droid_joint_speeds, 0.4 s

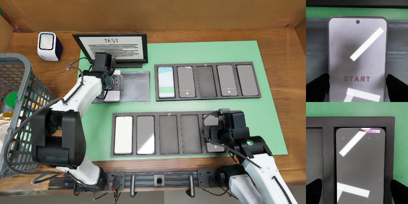R joints 5 51 25 -46 1 5, 186 -236 57, 35 1 -94, 0 -100 -1, 88. L joints -6 107 69 -31 -4 -7, 417 212 57, 37 3 -93, 0 -100 -3, 75. Camera 66 32 791, 33 -1 -94, -3 -100 0

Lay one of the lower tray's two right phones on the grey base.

[0.00, 0.01, 0.00, 0.01, 0.00, 0.00, 0.07, -0.02, 0.01, 0.00, 0.03, 0.01, -0.02, 0.33]
